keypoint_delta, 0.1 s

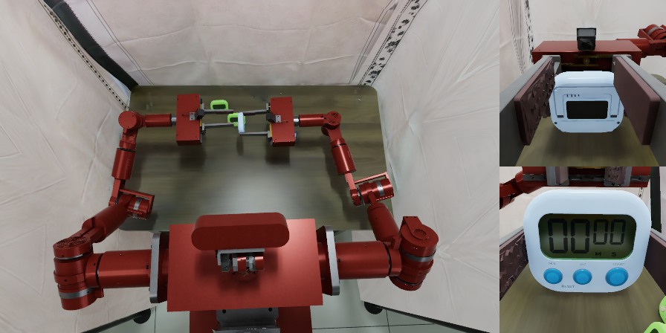R -30 1017 476, -100 5 -3, -3 1 100, 69. L -73 974 476, 100 3 5, 5 0 -100, 39. Camera 1202, -1 95 30, 100 1 0

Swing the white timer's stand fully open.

R500500500499499514500499485 L510505498499499506499499497
